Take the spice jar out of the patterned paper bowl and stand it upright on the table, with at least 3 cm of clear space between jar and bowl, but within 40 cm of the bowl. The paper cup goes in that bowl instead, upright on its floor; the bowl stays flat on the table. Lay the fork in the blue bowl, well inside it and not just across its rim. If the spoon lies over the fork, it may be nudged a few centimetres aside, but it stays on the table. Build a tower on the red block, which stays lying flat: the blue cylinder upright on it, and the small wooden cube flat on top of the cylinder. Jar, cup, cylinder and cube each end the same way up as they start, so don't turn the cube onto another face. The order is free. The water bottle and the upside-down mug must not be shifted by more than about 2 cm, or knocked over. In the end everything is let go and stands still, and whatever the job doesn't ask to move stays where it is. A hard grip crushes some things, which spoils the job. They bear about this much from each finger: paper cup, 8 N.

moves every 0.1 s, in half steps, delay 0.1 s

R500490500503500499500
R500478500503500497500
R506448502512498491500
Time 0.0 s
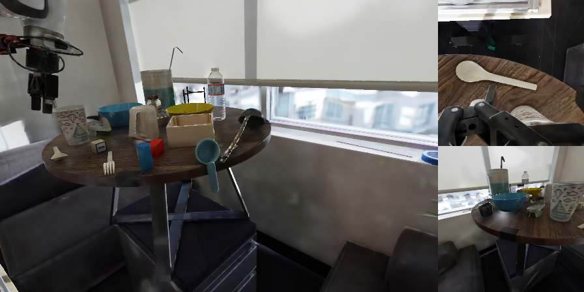C522 R372536410481595476420499561088e353450312

R512418502517498487500
R535386502524496481500
R558366500528496476500
R580362497530496475500
R595364496530494477500
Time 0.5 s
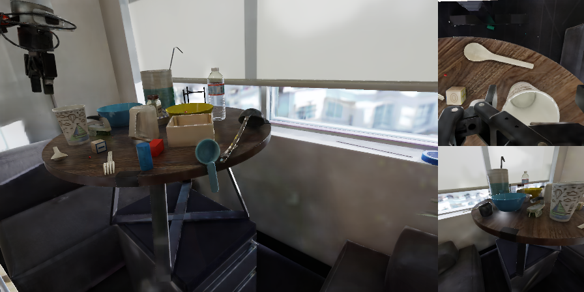C522 R376521413490599490420498560088e350452306

R605372498528494476500
R610378502528494476500
R600392507525494477500
R592404510522494480500
R569430508516494485500
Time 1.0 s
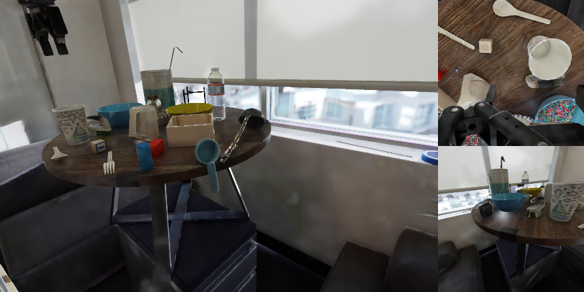C522 R395497414505599511419498558088e348454299

R553450507511494487500
R535470504505496491500
R523484502503496492500
R516490502500496494500
R515492501
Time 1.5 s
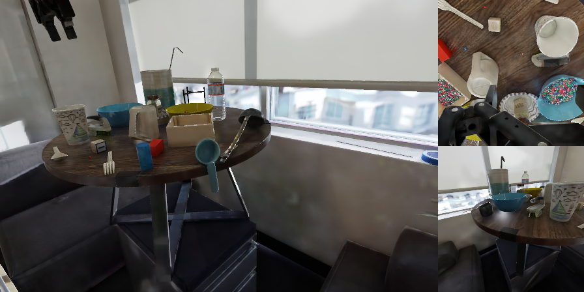C522 R400491415509598516418498557088e348455298

R515494499
R515494501
R513494500
R508496501
R504498501
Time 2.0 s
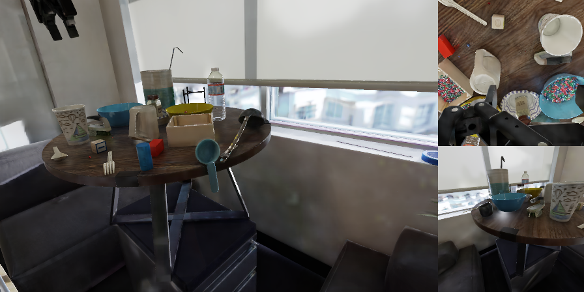C522 R402490415511598516417500556088e348455298

hold
hold
hold
hold
hold
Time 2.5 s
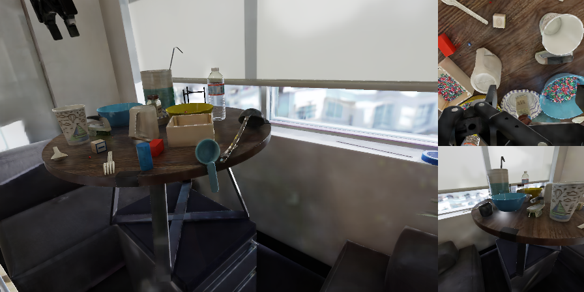C522 R402490415511598516417500556088e347454299

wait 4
R504504506500500500482
R508510514502498501482
R522524534503494499484
R532536552504492499494
R541548564504488499500
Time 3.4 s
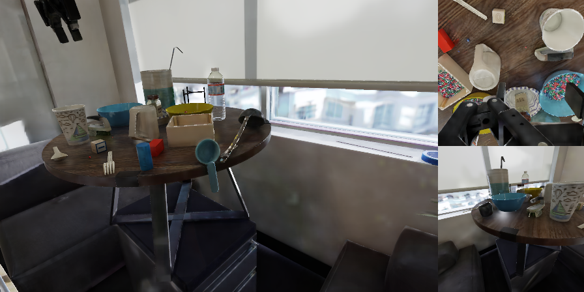C522 R404491419512598518416500554069e349453301

R545558570504488499500
R546560568504486499500
R544560567504486499500
R542558564504486499500
R542556566504486499500
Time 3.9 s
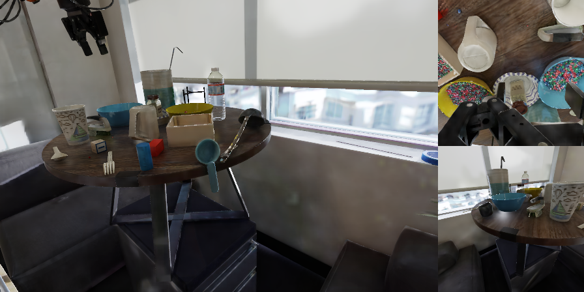C522 R412500432511597521412500548069e354451310

R540554566504486499500
R541552568504486499500
R540550572504486499500
R539548574504486499500
R540548576506486500500
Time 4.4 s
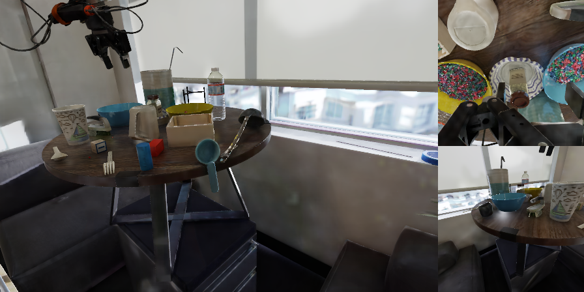C522 R421510444512596525409501540069e361449320

R540548578506486502500
R539548580506486502500
R535546579506486502500
R528542574506488502500
R517532559505490504500
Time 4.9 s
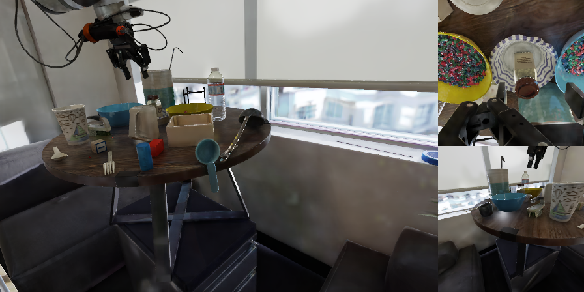C522 R431520458512595529405502532069e369449332

R510530548504492506500
R503526539504492506500
R498524533506494507500
R496522528505494504500
R494520523505496504500
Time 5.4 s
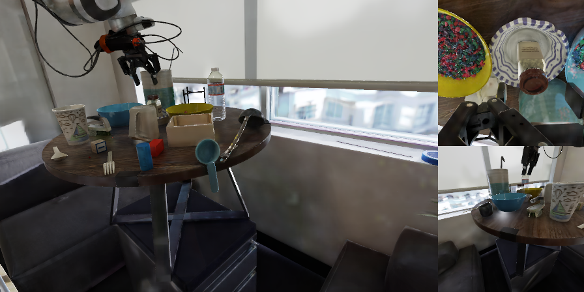C522 R435526465511595530404502528069e373450339

R492518521504496506500
R489516517504496506500
R490516516504496506500
R490518516504496506500
R489514513504498506500
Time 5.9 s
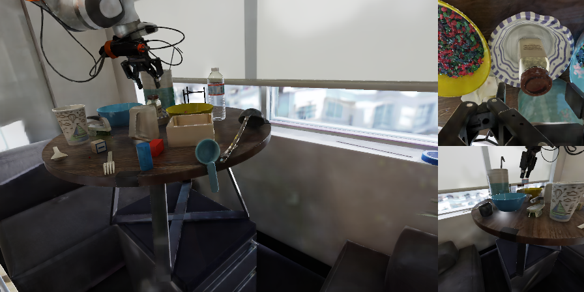C522 R435529467511594531403502526069e374451341

R488510509502498505500
R487506506
R485502505
R485500505502500505500
R485500505502500505500
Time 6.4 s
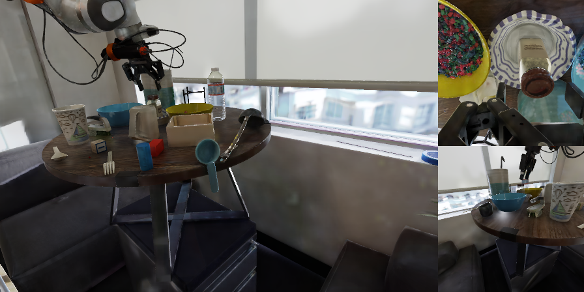C522 R436530468510594531403502525069e375451342

R488500504
R490500503
R494500500
hold
hold
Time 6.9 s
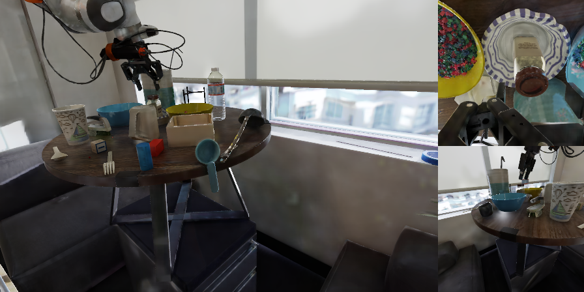C522 R434530469508594533403500525069e375451342

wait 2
R500508500
R501516503
R501534509
R503550516
R504560518
R503564520
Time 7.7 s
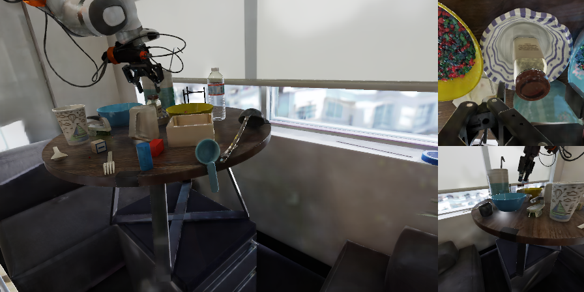C522 R434534470508594532403500525069e376452344

R502554518
R502544513
R501530509
R500522506
R499516504
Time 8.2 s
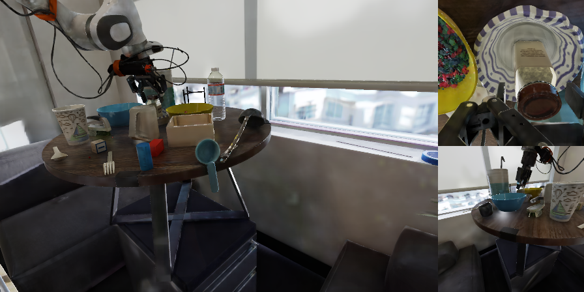C522 R435543473508594532403500525069e378454348

R497512501
R497508501503500499460
R498506499503500499460
R496506499503500499460
R494506498500500500460
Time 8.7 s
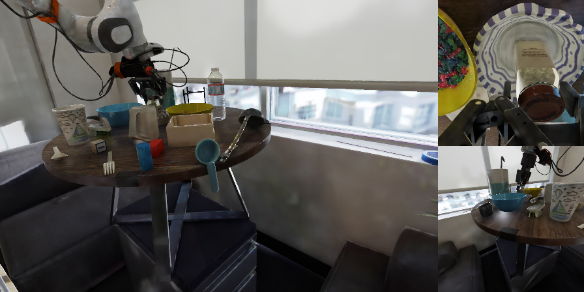C522 R435544474508594533403500525049e378454349

R495506496500500500460
R495506496500500500460
R495506496500500500460
R495506496500500500460
R495506496
